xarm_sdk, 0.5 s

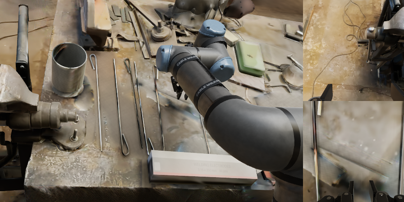R 731 -460 48, 1 0 -100, -10 -100 0, 27. L 368 376 381, 48 2 -87, 2 -100 -2, 88. Camera -4 5 881, 62 -30 -73, -19 -96 23
right.set_servo_cartesian([731.1, -459.9, 47.9, -179.9, -0.5, -5.5])
right.set_gripper_position(260)
left.set_servo_cartesian([368.3, 376.4, 381.4, -178.9, -29.0, 0.5])
left.set_gripper_position(850)

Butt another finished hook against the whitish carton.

right.set_servo_cartesian([718.8, -251.1, 46.0, -179.8, 0.1, -3.7])
right.set_gripper_position(256)
